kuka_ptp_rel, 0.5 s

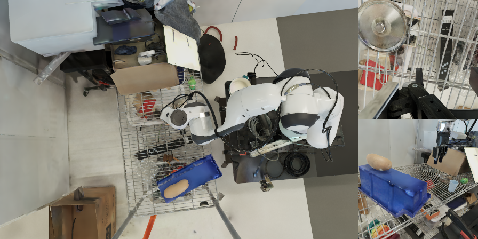R joints -21 31 19 -109 -17 138 -8, 630 -36 153, 0 -3 -100, -29 96 -3, 57. Camera 633 78 1524, 0 -9 -100, -100 4 0

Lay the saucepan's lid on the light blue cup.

PTP_REL {A1 -3.16, A2 2.96, A3 -1.74, A4 1.51, A5 -0.14, A6 1.53, A7 -3.89}
GRIP(57.0)
